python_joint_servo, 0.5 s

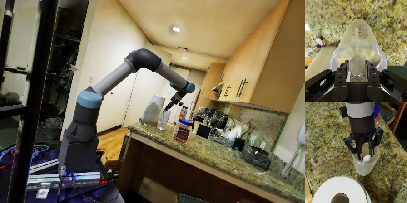R joints -193 -55 67 -87 -70 48, 695 64 180, -16 39 -91, -90 -44 -3, 32. Camera -222 -683 368, 69 71 -12, 71 -64 28
arm.servo_j([-3.369, -0.960, 1.176, -1.524, -1.218, 0.838])
arm.gripper.move(0.032)

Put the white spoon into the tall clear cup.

arm.servo_j([-3.369, -0.962, 1.176, -1.524, -1.218, 0.838])
arm.gripper.move(0.047)
